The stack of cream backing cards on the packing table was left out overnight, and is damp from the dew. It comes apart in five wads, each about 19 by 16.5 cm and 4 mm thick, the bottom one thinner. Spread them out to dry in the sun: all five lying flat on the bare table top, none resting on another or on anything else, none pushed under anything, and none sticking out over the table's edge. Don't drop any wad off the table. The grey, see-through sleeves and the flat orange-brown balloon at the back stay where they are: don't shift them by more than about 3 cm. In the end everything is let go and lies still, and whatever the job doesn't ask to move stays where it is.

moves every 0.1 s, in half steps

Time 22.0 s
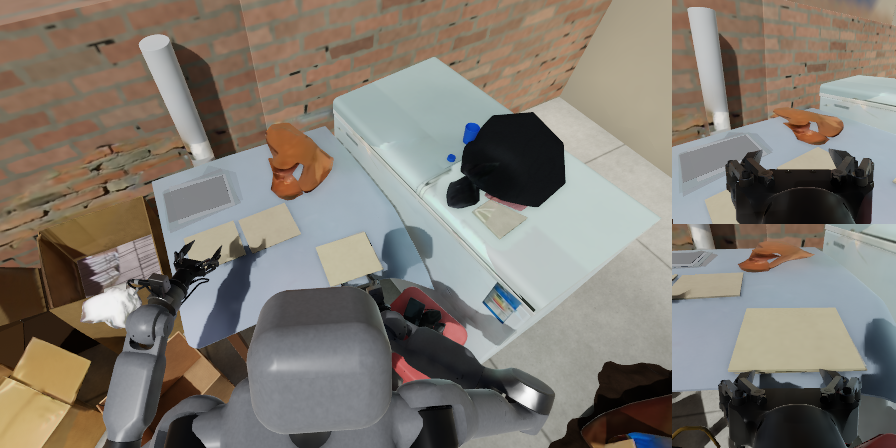C555 R511794400472557577594500534088e607744291 L402743405522527594597498477088e375751249

R488500541500504500500
R487500550
R478500561500510500500e459530554
R477502573500518500500e440538565
R466500587500522500500
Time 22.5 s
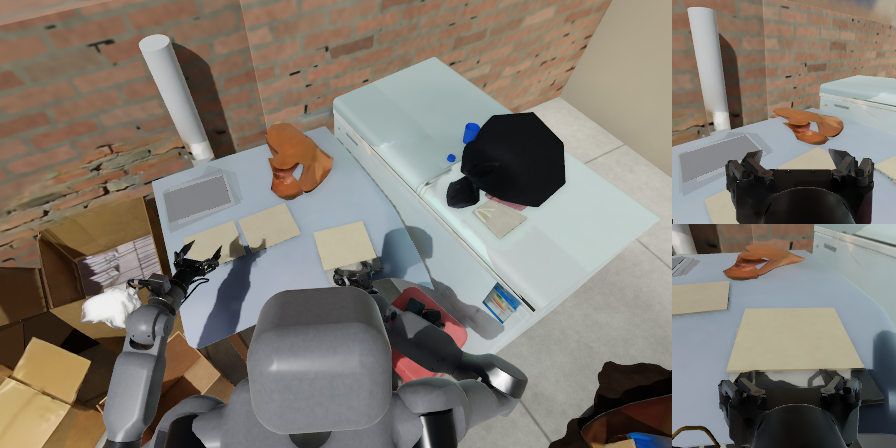C555 R506794415480557580597500524088e596751302 L402743405522527594597498477088e375751249

R470502598500524500500
R473500601500524500500
R483504601500524500500e415514578
R490504588500520500500e438496571
R499506574498514499500
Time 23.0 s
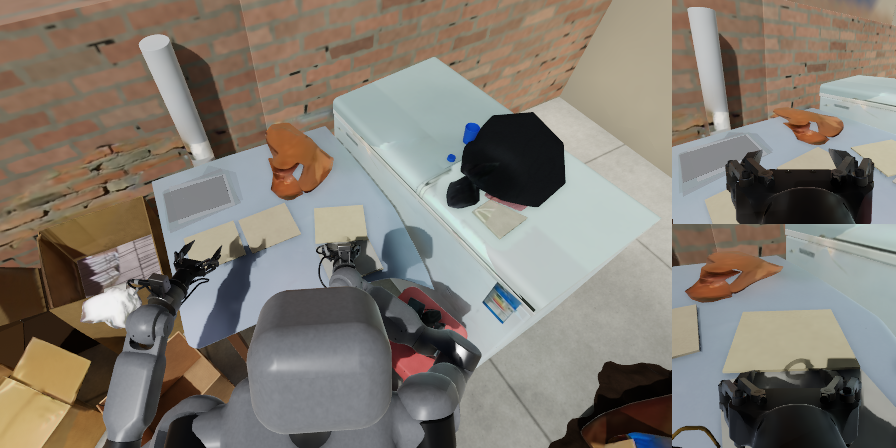C555 R501794439495556583600500505088e575758319 L402743405522527594597498477088e375751249

R500508556498508499500
R505514546
R506512545
R508512546e494476534
R505506539e499476532
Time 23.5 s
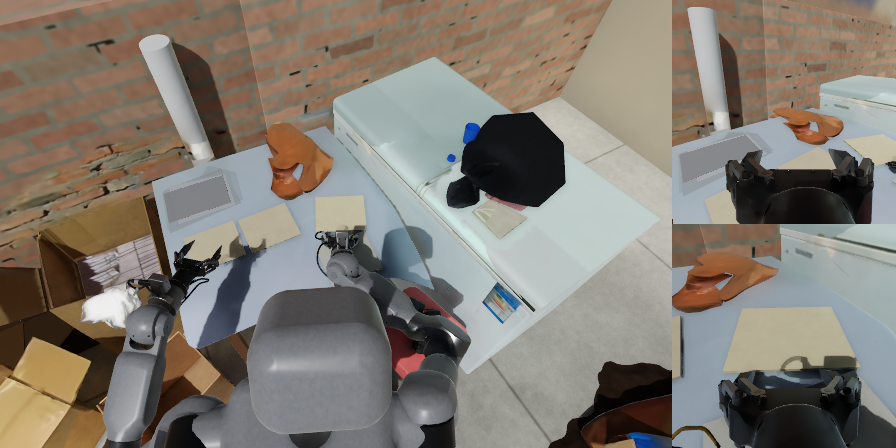C555 R501796451497557582600500503088e570755327 L402743405522527594597498477088e375751249

R507502533
R503502515
R498500503
R496500499
hold
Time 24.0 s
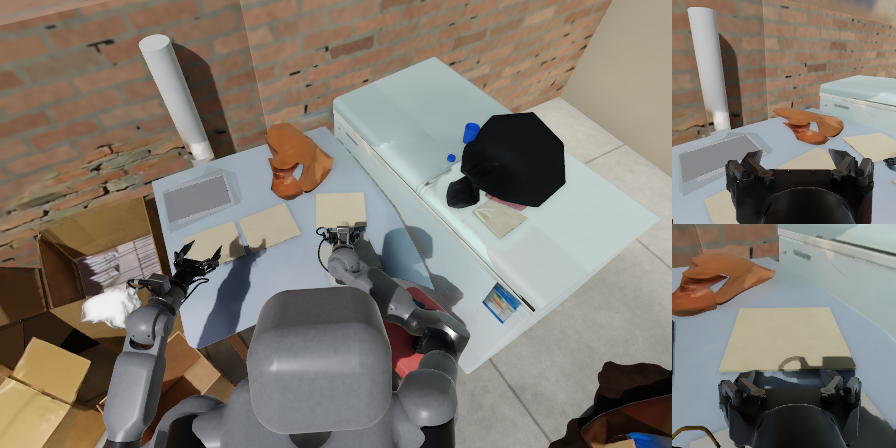C555 R502796454498557582600500503088e570753329 L402743405522527594597498477088e375751249

hold
hold
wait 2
R501482486500496500500
R503462472500492500500
R520460455502472501500
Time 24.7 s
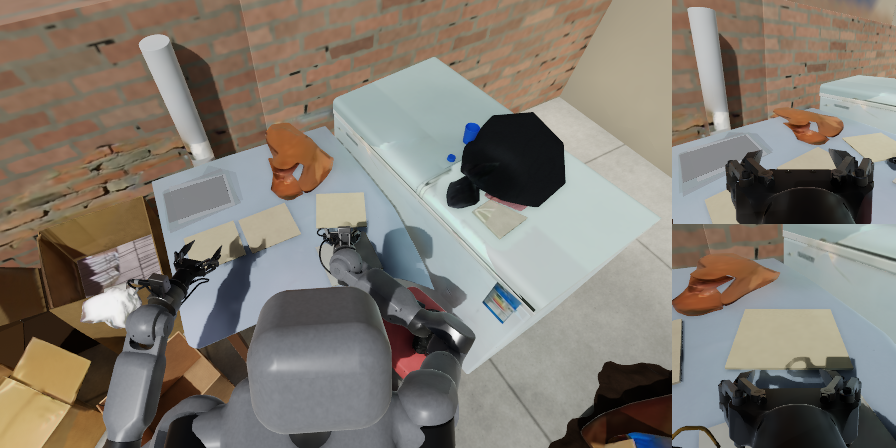C555 R502792450492557582600500510088e576751327 L402743405522527594597498477088e375751249

R532468441502456501500e636434460
R559486437501448498500e649406450
R547488438503442500500
R559496439501444498500
R555498438500442497500
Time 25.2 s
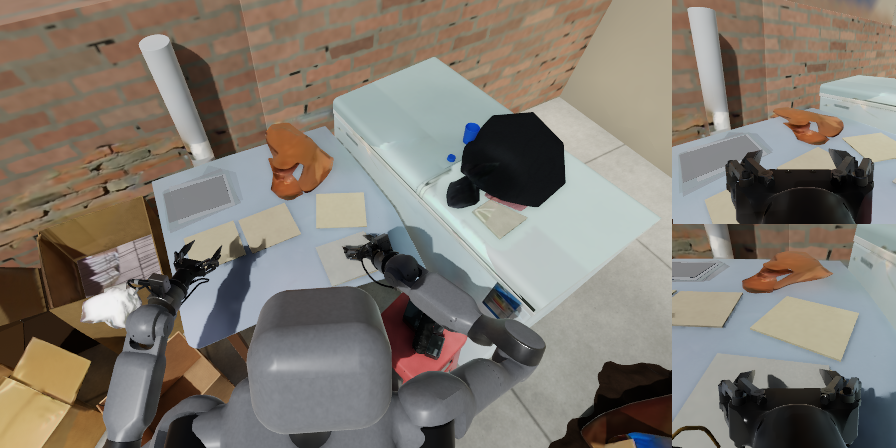C555 R513789433452556567582501558088e606731315 L402743405522527594597498477088e375751249

R561500443500444497500
R567502445501444498500
R568506447501446498500
R569508449500448497500
R562518462500458497500
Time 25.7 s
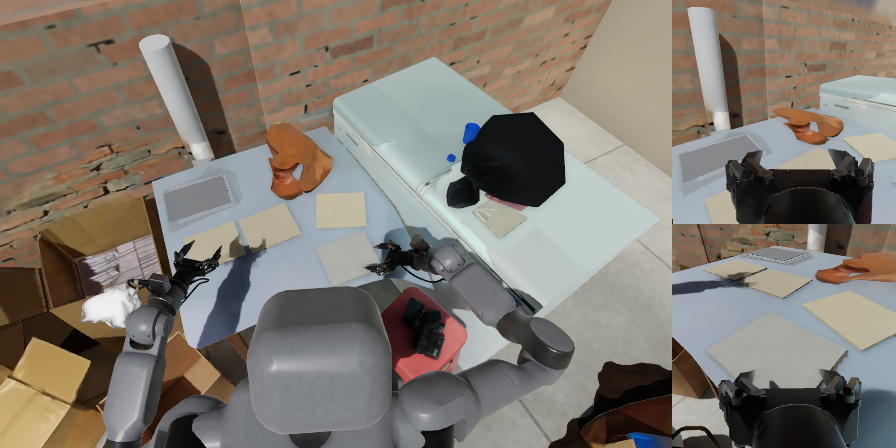C555 R526790416424556533541501591088e614719311 L402743405522527594597498477088e375751249

R557528475501468498500
R535532487501482498500
R524530498500494497500
R511516499
R504506501
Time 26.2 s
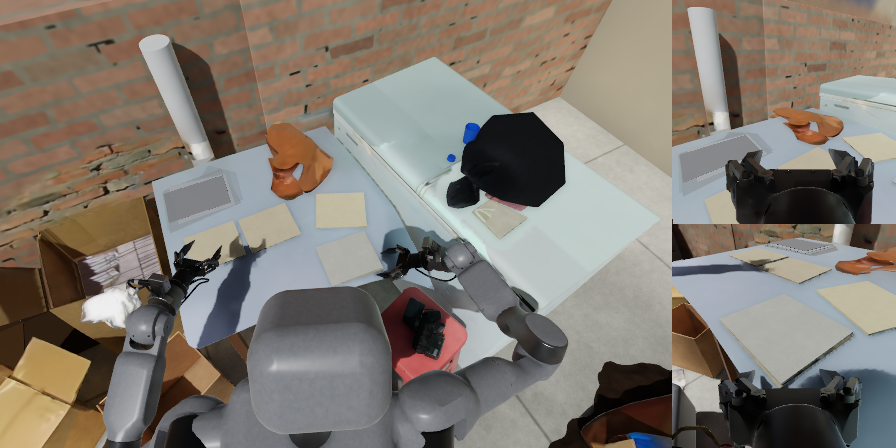C555 R533796414421557524530500596088e612720314 L402743405522527594597498477088e375751249

hold
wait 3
R491498508500494500500
R479498517500486500500
R475498516502486501500
R482502511500490500500
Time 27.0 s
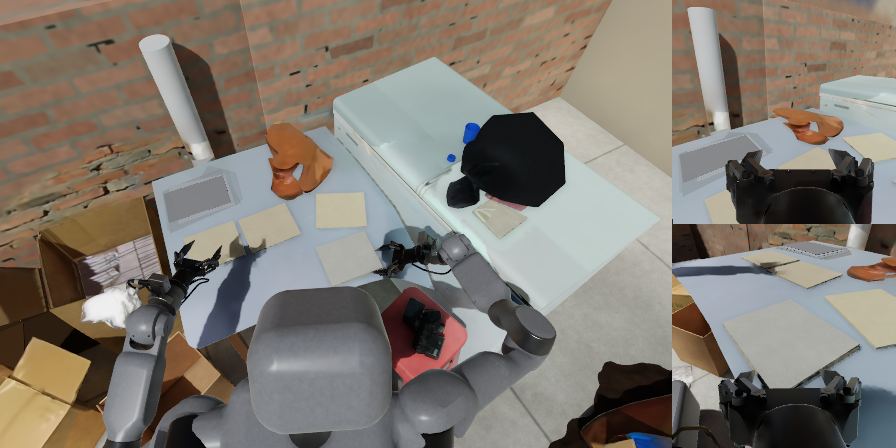C555 R528795416419557517521500598088e608722320 L402743405522527594597498477088e375751249

R475504506500494500500
R460500507500494500500
R446502502500492500500
R438500503500490500500
R430502502500490500500
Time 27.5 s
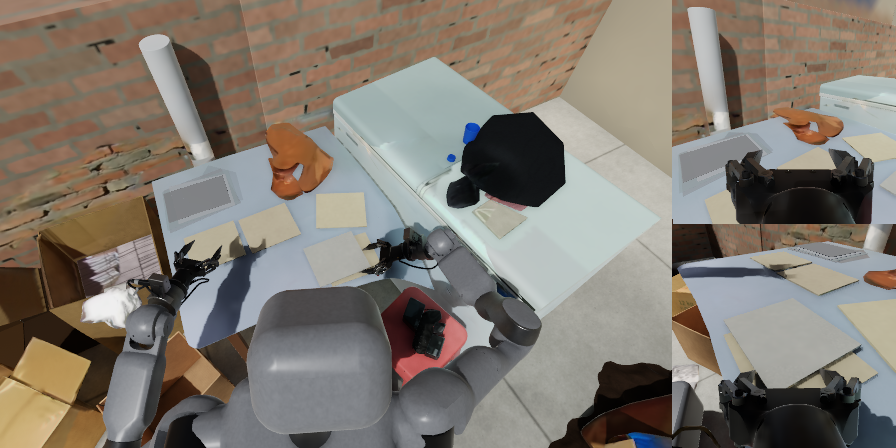C555 R516795417418557511513500599088e602724326 L402743405522527594597498477088e375751249

R426500501500490500500
R436500499500492500500
R447500497
R465502496498498499500e486516505
R470500493e489516501
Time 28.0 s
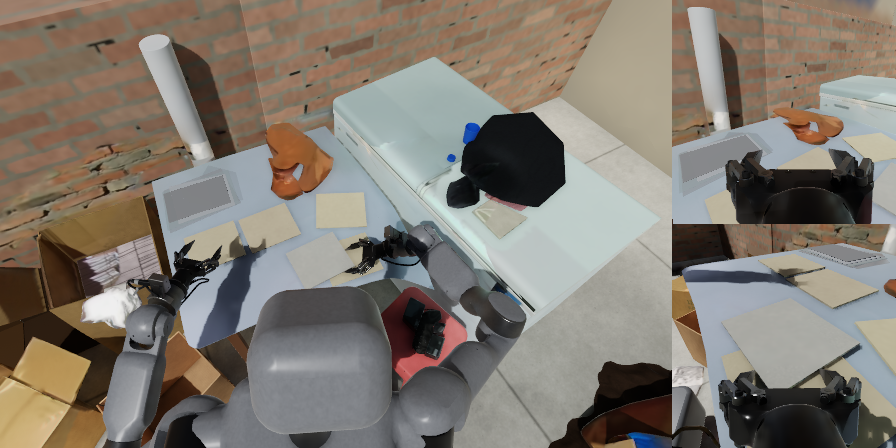C555 R502796416418557507508500600088e597727331 L402743405522527594597498477088e375751249

R484498495
R495500496
hold
hold
R490502497
R481502495
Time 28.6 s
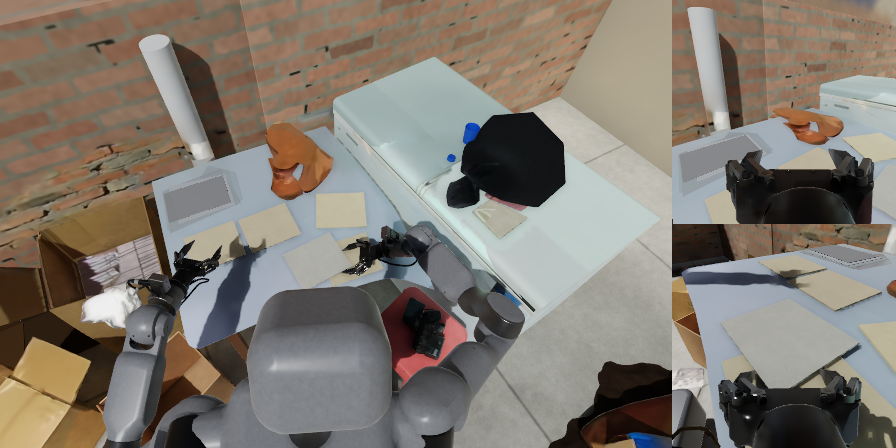C555 R500795416418557507508500600088e596728331 L402743405522527594597498477088e375751249

R464500488500502500500
R452500484
R437500477500502503500
R427502477500504503500
R427502474499502502500
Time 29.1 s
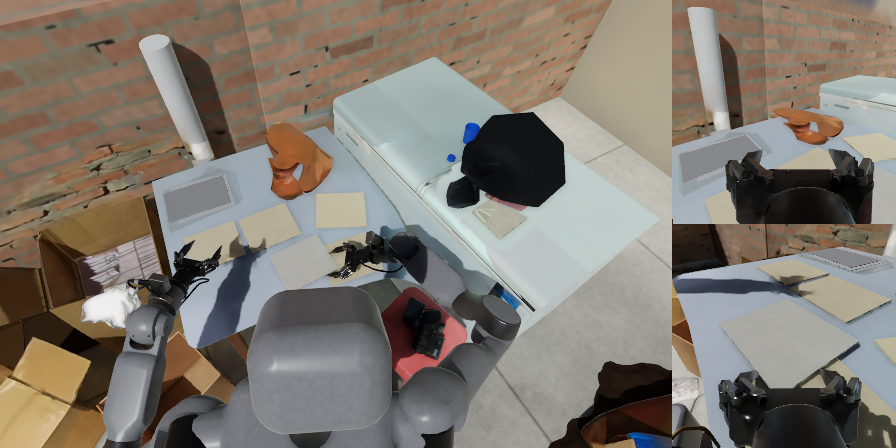C555 R486796413418556510513500599088e595731330 L402743405522527594597498477088e375751249

R431502475500502500500
R440504479
R443502479498502499500
R455502486
R465498486e487520497
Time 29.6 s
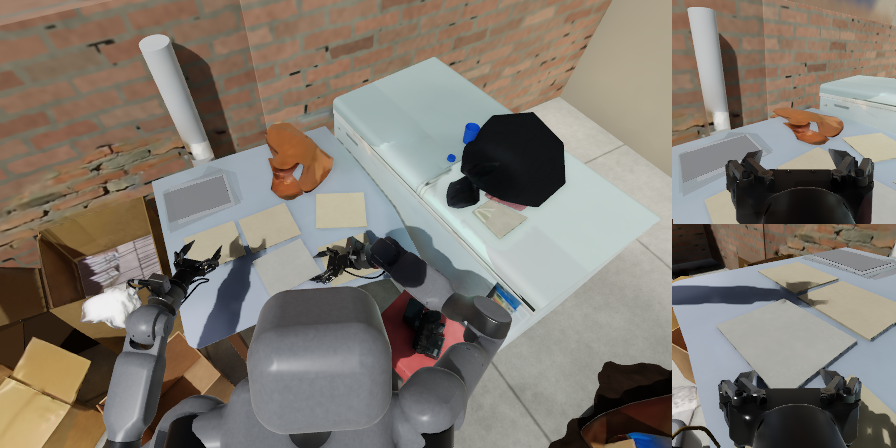C555 R473796409419557512515500599088e591734332 L402743405522527594597498477088e375751249

R485502493e492516494
R494500495
hold
hold
R515482497
R530464490
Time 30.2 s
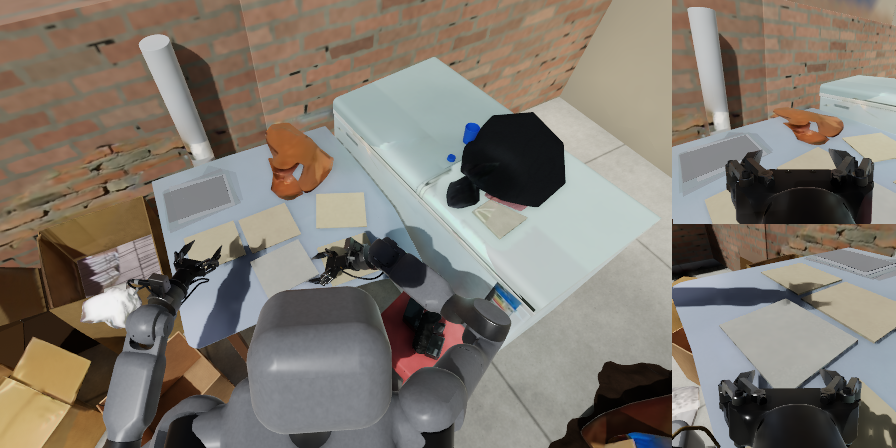C555 R474794408419557512515501599088e592734330 L402743405522527594597498477088e375751249

R545438474
R548420454
R549410436
R546408427
R537422435
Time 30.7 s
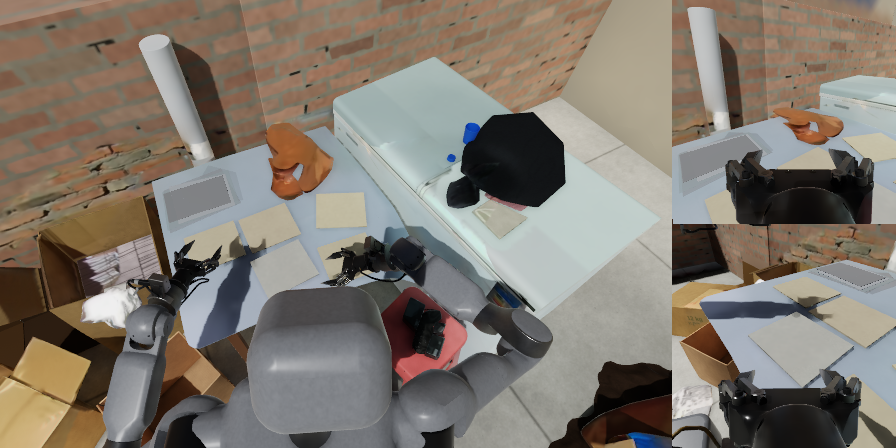C555 R487774395419557512515500599088e607724319 L402743405522527594597498477088e375751249

R528436446
R519458462
R514472475
R505488486
R501496496
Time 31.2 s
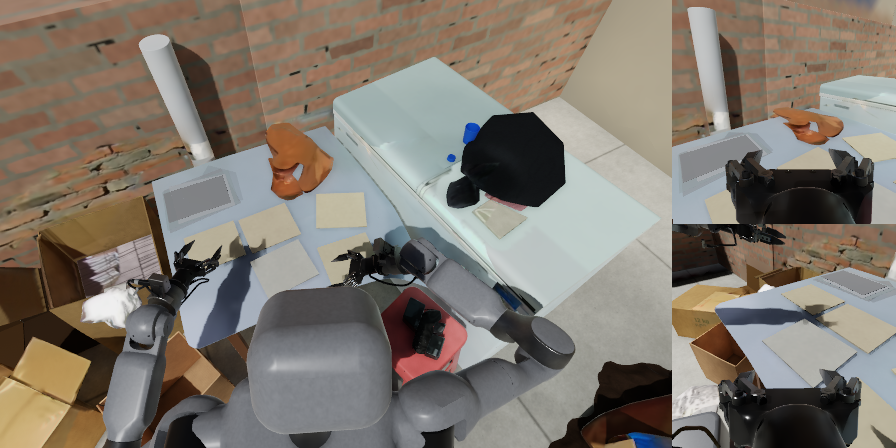C555 R491766388419557512515500599088e613718312 L402743405522527594597498477088e375751249

hold
hold
hold
hold
hold
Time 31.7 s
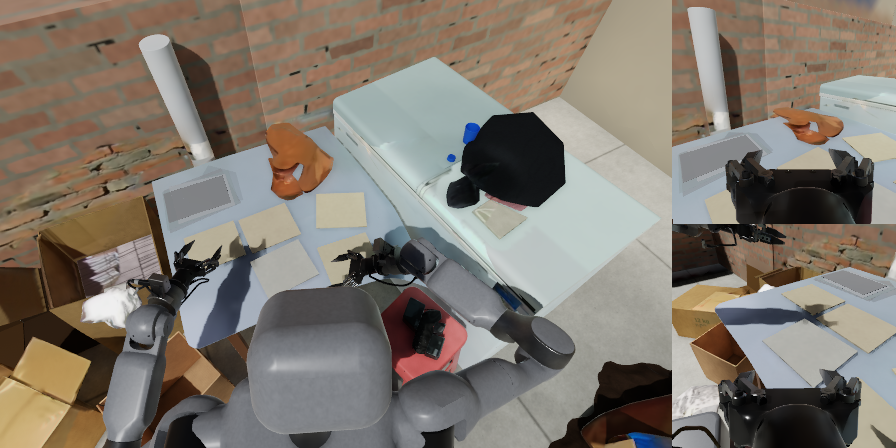C555 R491766388419557512515500599088e613718312 L402743405522527594597498477088e375751249

hold
hold
hold
hold
hold
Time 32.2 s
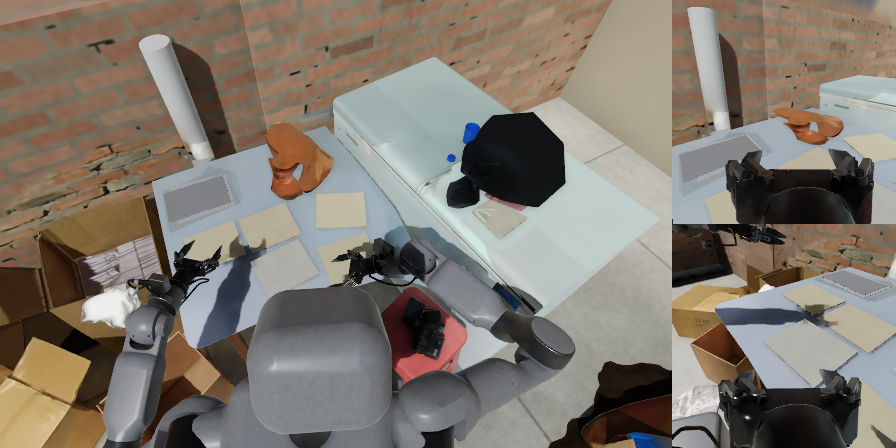C555 R491766388419557512515500599088e613718312 L402743405522527594597498477088e375751249

hold
hold
hold
hold
hold
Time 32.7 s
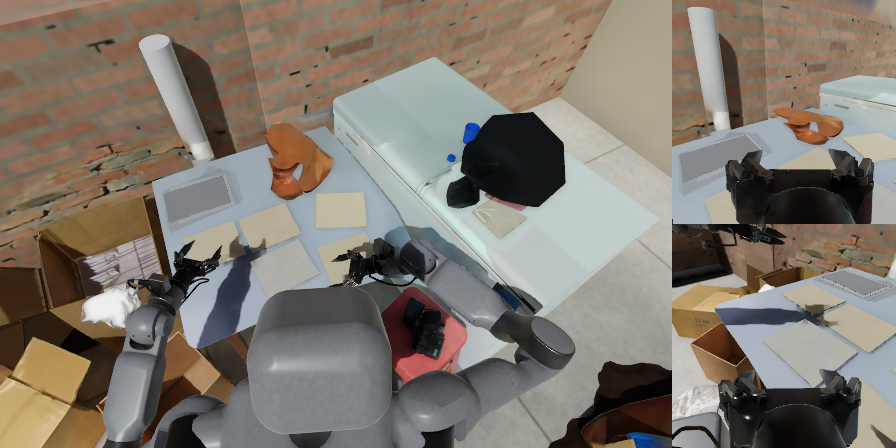C555 R491766388419557512515500599088e613718312 L402743405522527594597498477088e375751249

done
